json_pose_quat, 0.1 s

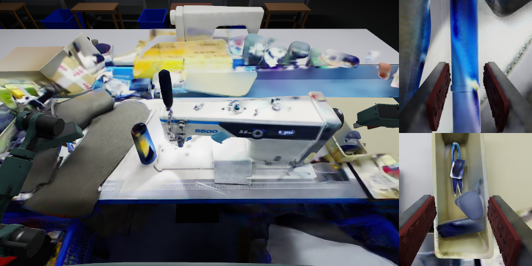R 612 -574 162, 46 -3 -89, -8 -100 -1, 38. L 635 550 13, 38 20 -90, 46 -89 0, 25. Base. Camera 161 2 656, 64 0 -77, 1 -100 0
{"right": {"position": [0.612, -0.574, 0.162], "rotation": [0.006, 0.970, -0.038, 0.238], "gripper": 0.038}, "left": {"position": [0.635, 0.550, 0.013], "rotation": [0.053, -0.948, -0.229, -0.214], "gripper": 0.025}, "base": [0.000, 0.000, 0.000]}

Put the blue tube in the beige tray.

{"right": {"position": [0.612, -0.575, 0.162], "rotation": [0.006, 0.971, -0.038, 0.238]}, "left": {"position": [0.634, 0.551, 0.013], "rotation": [0.054, -0.948, -0.228, -0.215], "gripper": 0.000}, "base": [0.000, 0.000, -0.001]}
